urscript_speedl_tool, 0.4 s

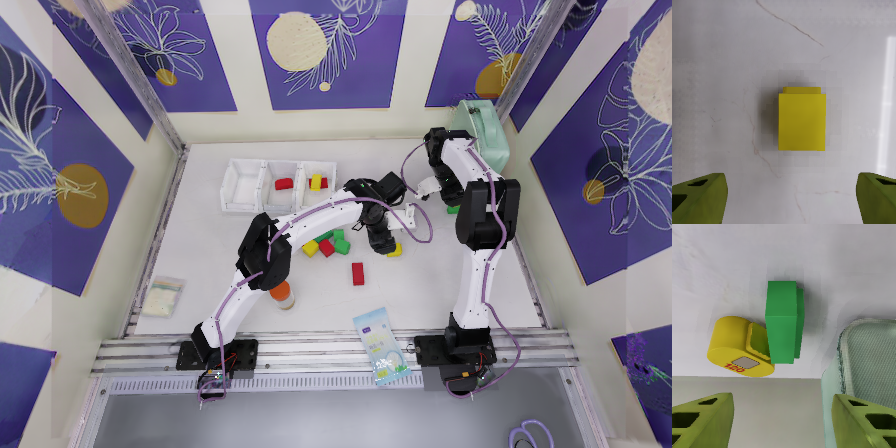R 359 763 549, 50 87 0, -3 1 100, 45. L 135 771 406, 38 92 2, 7 -1 -100, 59. Camera 853, -1 86 51, 100 1 0

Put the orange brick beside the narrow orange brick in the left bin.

speedl(in_tool([0.000, 0.000, 0.000, 0.00, 0.00, 0.00]), a=5) # right
rq_move(134) # right
speedl(in_tool([0.004, 0.004, 0.005, -0.01, 0.00, 0.00]), a=5) # left
rq_move(91) # left
